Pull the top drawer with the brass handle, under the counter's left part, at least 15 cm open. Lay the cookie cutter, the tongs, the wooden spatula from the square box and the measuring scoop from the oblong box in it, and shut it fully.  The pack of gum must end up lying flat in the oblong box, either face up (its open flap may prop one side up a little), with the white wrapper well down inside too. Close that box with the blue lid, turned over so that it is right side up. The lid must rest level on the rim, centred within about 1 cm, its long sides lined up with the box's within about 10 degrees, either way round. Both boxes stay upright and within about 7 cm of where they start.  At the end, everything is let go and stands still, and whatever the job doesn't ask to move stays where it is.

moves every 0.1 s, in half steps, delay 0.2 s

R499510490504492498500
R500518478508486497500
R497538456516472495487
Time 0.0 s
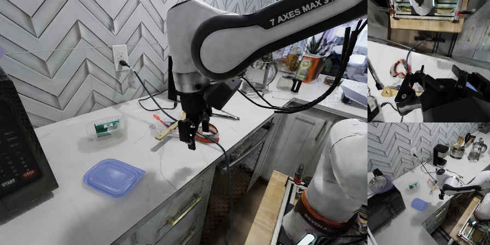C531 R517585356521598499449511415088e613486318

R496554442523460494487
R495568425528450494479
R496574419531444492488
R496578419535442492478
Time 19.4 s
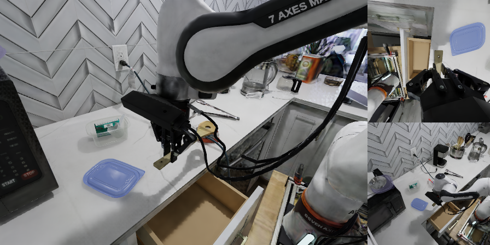C531 R496586335495599491423502563022e611488308

R572582391474478528490
R570592413474472530490
R550594445480472525490
R530594468487474521490
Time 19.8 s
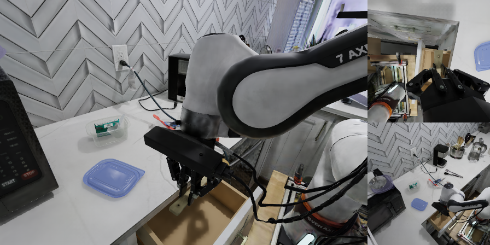C531 R508599314489597477419505558022e623491304

R509592491495474514490
R492594499500474506490
R482592505510470499490
R474588502516464495490
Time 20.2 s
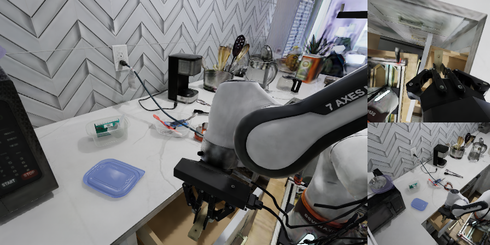C531 R517616312486595472412501548022e623490308

R472582504524458494490
R468576506527456492490
R463572507526454494490
R460572505526456496490
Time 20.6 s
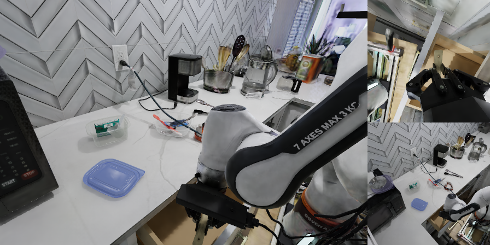C531 R519631316494598482405500533022e607487314

R458574503520458499490
R456578499514462501490
R454580497504468502490
R452584497498472502490e362554639
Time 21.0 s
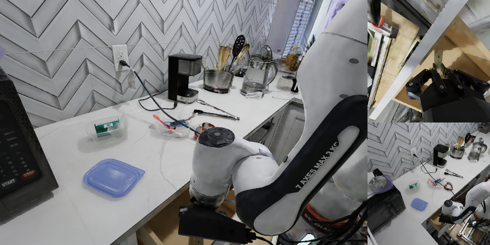C531 R519643321501600500400501509022e591488321

R452584501494474502490e369562623
R453586507492478501490e377568604
R456564501492486501490
R458538495496494502490
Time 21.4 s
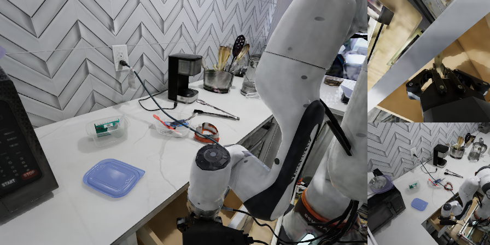C531 R518653322501600503400501492022e576492336

R454512495
R454496497502500506490
R456490501504500506490
R460488505504502506490
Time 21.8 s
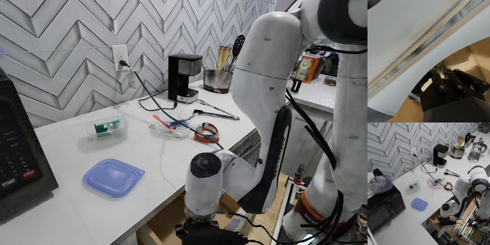C531 R518661321503600498401503488022e566498344

R468490506504502504490
R482494505
R494498506
R502500504
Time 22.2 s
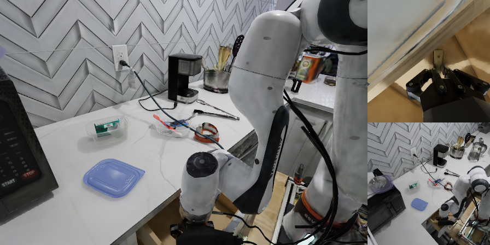C531 R513660321500600499401500488022e566498343

R506500504
R506500504
R504500504
hold
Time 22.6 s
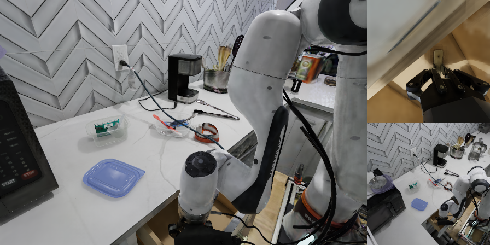C531 R512660321500600499401500489022e566498343

hold
hold
R500498500500498502515
R500498500500498502515
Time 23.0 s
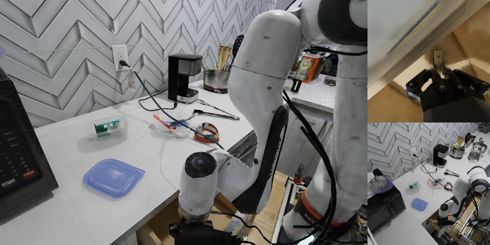C531 R513660322501600500401501489022e566498343

R500498500500500502515
R500498500500500502508
hold
hold
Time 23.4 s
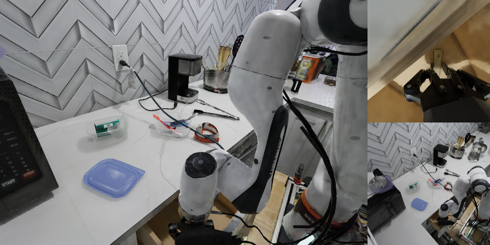C531 R513660322501600500401501488037e566498343

hold
hold
hold
hold
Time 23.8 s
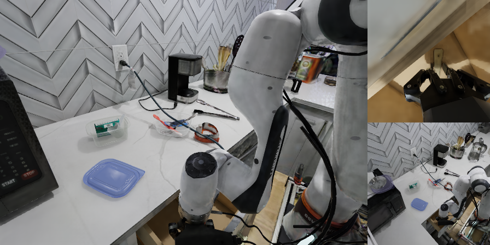C531 R513660322500600501401500488037e566498343

hold
hold
hold
R504478498
R504456498
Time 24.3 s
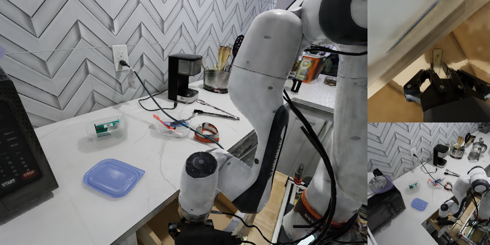C531 R513660322500600500401500488037e566498343

R504410498
R508374507
R515342517506496496500e701432295
R525318522508494495500e735450270
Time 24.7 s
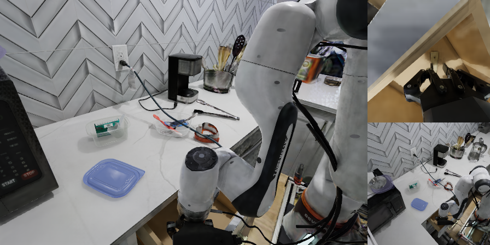C531 R511654319498600497400498491037e571495339

R529294520508492495500e757474271
R527270510506488498500e767498290
R526272526502478502500e744516333
R518290551502468506500
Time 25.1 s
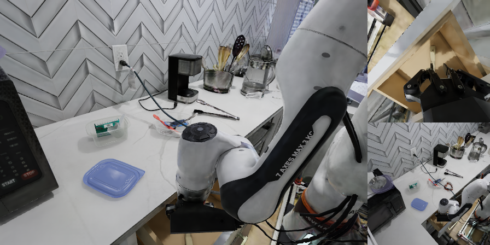C531 R511637323502600499400502493037e591488322

R526346592500458504500
R532406615496454498500
R533448627492450493500
R533468637493448489500
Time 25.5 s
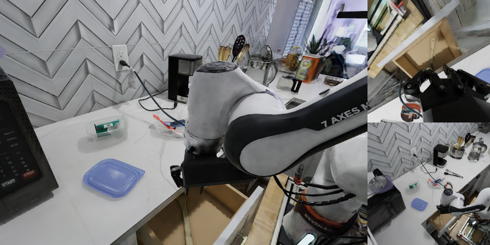C531 R513607333497600503402497480037e619490304

R532474641493448487494
R528470640495446488494
R520466638493446489495
R516464637493446489500
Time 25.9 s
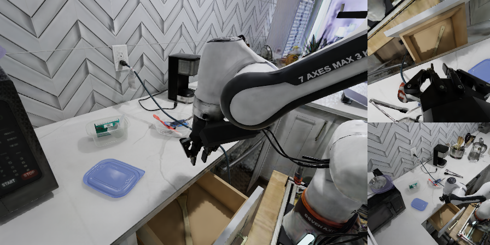C531 R517600355496600503409498458033e622490306

R514466641493446489500
R514468645493446487500
R512470641491448487500
R511472637491450487500
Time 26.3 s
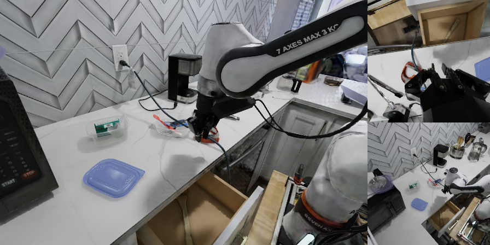C531 R520593376495600504422499437030e619489310

R508480615491458489500
R506486593491464489500
R502496556491474489500
R500502530493482489500
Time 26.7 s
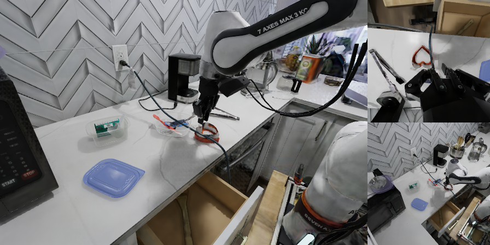C531 R523588395496600504436500423030e614487317

R499506514493488489500
R502506506493490491500
R502506504493492491500
R502506504493492491500
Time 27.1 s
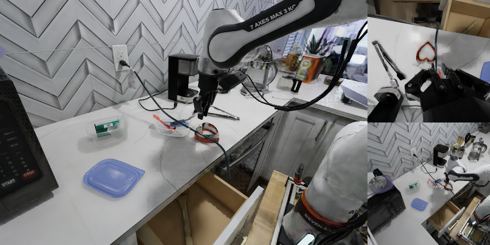C531 R523587400497600503441501419030e611486321

R500506506494494494500
R498506506496496496500
R496504504
R498502500
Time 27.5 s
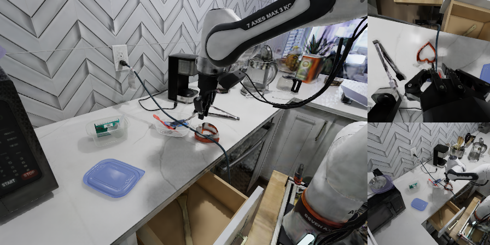C531 R523587400499600501444500417030e609486322

hold
R500498496
R500496494
R500498496
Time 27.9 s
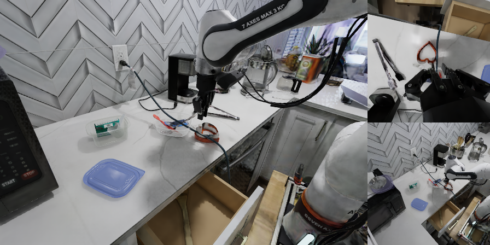C531 R523588401501600500444500417030e608486323

R500498496
R502498496
R502498496
R502498496
R502498496
R502500496
R504500496
R504502496
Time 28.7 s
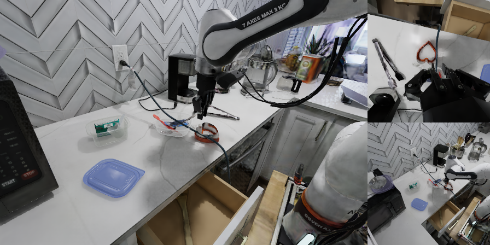C531 R522588401500600500444500417030e608486323

R504502498
hold
hold
hold
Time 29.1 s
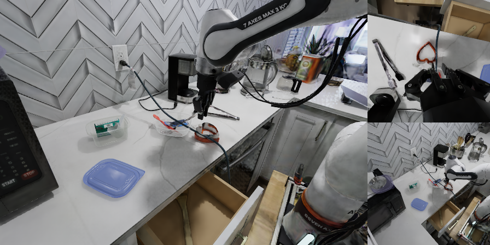C531 R523588400500600500444500417030e608486323

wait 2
R498518500500504500500
R498538498500508500500
R496564496500514500500
R490584497502518502500
R486588501502516502500
R484584503502514500500
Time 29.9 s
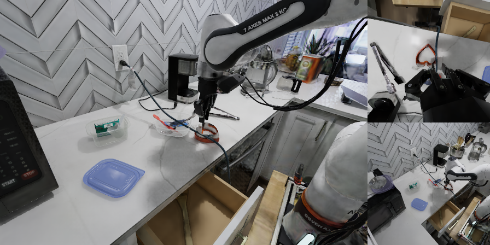C531 R524592399501600499442500419030e608486323

R483574507502510500500
R483568509502508502500
R483548509502506502500
R483532509
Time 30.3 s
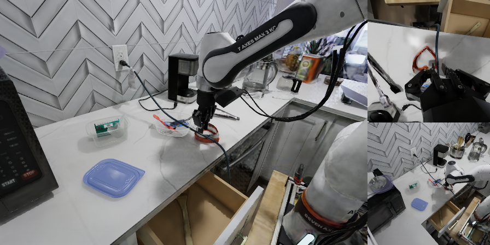C531 R524603398501600499438500421030e605486326

R483518509
R483510509
R483508509504504502470
R483508509504504502470
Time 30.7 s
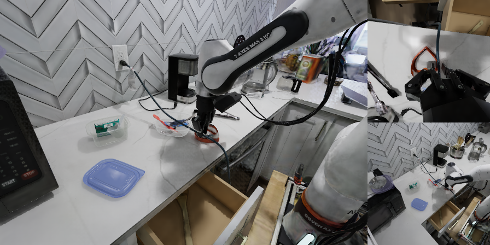C531 R524607398501600498438499422030e603486328

R485508507504502502473
R492508505502500500483
R496506504500500500492
R500504502
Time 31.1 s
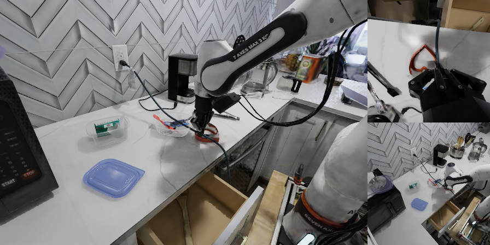C531 R523607399500600500437500423006e602486328

R500504502
R500504502
R502504502
R502504500
R502504500
R502504500
R502504500
R502504500
R502504498
R502504498
R502504498
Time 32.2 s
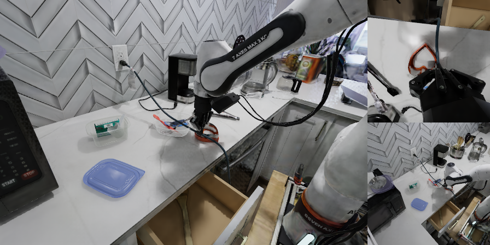C531 R522607399499600500436500423004e602486328

R502504498
R502504498
R502504498
R502504498
R502504498
R502504498
R502504498
R502504498
R504482496
R506458494
R511418485
R514378477500502498497
R517372435502510500497
R519382395502518500497
R521422349502524500497
R522454321502528502497
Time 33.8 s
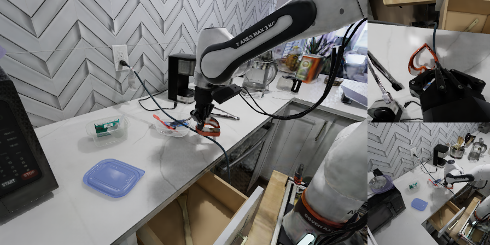C531 R522597397501600499434500425004e606486324

R525480309502532502497
R531492310502534502497
R535514320502532502497
R534534332504532502497
